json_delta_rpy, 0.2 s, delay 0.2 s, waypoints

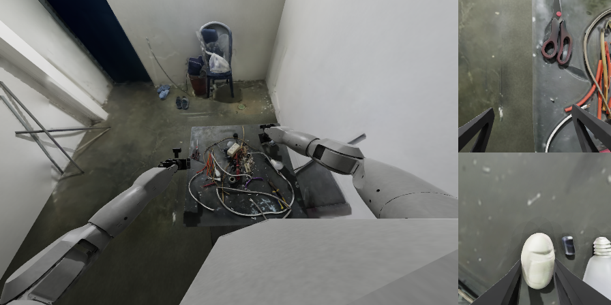R 642 -391 24, 21 -4 -98, -11 -99 2, 34. L 587 247 125, 47 -10 -88, -23 -97 -2, 89. Base. Head -17 63. Camera 176 40 923, 44 -13 -89, -29 -96 0

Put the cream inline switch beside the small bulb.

{"right": {"rotation": {"roll": -0.4, "pitch": 0.1, "yaw": -0.1}, "grip": 0.61}, "left": {"position": {"x": 0.0, "y": 0.2, "z": 0.0}, "rotation": {"roll": -0.3, "pitch": 0.0, "yaw": -0.3}, "grip": 1.00}}
